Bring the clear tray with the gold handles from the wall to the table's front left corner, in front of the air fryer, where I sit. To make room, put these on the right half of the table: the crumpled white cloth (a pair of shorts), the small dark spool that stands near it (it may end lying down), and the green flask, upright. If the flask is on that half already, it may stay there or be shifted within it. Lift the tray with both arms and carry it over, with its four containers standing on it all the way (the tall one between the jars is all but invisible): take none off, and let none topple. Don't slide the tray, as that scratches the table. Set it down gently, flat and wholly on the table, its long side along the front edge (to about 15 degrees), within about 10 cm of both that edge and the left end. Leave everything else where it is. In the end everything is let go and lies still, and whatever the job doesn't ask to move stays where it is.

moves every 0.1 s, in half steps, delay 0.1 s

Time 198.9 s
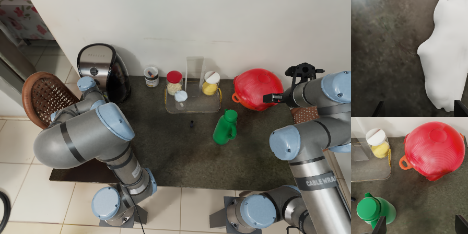C558 R595655368502587549600500496088 L393745399500600500405500531087

L465506513500506500500
L463512513500510500500
L463516513500514500500
L461522513500518500500
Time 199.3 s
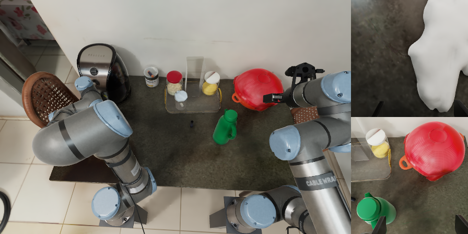C558 R595655368502587549600500496088 L389745400500600500406500534087

L465522513500518500500
L469528513500514500500
L475532510500510500500
L477538510
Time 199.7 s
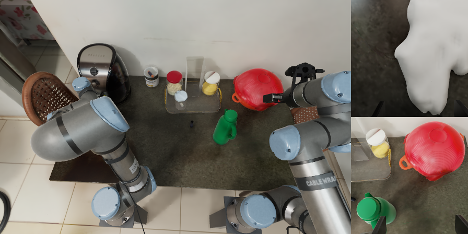C558 R595655368502587549600500496088 L385748401500600500408500540087

L481536508
L484538505
L488542505
L492546503
